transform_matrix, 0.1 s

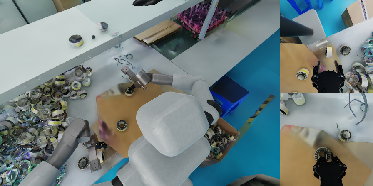R 500 -199 72, 43 5 -90, 12 -99 0, 19. L 259 212 116, -8 3 -100, 35 94 0, 62. Camera -50 166 1032, 42 -34 -84, -63 -78 0
right matrix: 0.893 0.119 0.433 0.500 0.109 -0.993 0.048 -0.199 0.436 0.004 -0.900 0.072; gripper: 0.019
left matrix: -0.932 0.354 -0.083 0.259 0.352 0.935 0.033 0.212 0.089 0.002 -0.996 0.116; gripper: 0.062

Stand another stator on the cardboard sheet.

right matrix: 0.893 0.119 0.433 0.500 0.108 -0.993 0.048 -0.199 0.436 0.004 -0.900 0.072; gripper: 0.000
left matrix: -0.898 0.434 -0.077 0.252 0.432 0.901 0.042 0.226 0.088 0.005 -0.996 0.101
